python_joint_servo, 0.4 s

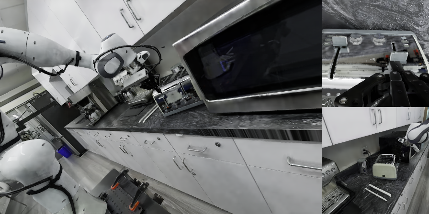R joints 29 3 -32 -131 22 149 -46, 593 -6 180, 30 14 -94, -43 90 0, 0. Camera 130 -686 371, 50 81 -32, 62 -58 -53
arm.servo_j([0.510, 0.058, -0.555, -2.282, 0.377, 2.600, -0.797])
arm.gripper.move(0.000)

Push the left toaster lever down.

arm.servo_j([0.510, 0.148, -0.507, -2.321, 0.512, 2.715, -0.871])
